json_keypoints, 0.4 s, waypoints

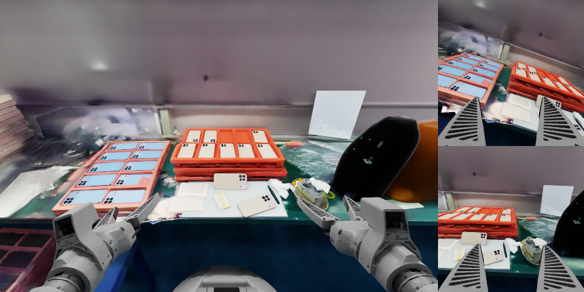R 218 -267 274, 94 -2 -35, -1 -100 3, 119. L 218 264 260, 93 1 -36, 12 -95 30, 119. Base. Camera -117 26 676, 84 0 -54, 0 -100 0
{"right": {"points": [105.5, -265.6, 315.6, 218.5, -197.9, 271.9, 217.5, -337.0, 275.5]}, "left": {"points": [106.3, 262.8, 303.1, 226.8, 197.7, 281.0, 210.0, 329.7, 239.7]}, "base": [0.0, 0.0, 0.000]}

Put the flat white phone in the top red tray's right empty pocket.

{"right": {"points": [105.4, -265.6, 315.5, 218.4, -198.1, 272.0, 217.5, -336.9, 275.6]}, "left": {"points": [106.3, 262.6, 303.2, 226.8, 197.7, 281.1, 210.0, 329.4, 239.9]}, "base": [19.2, 5.7, 0.000]}
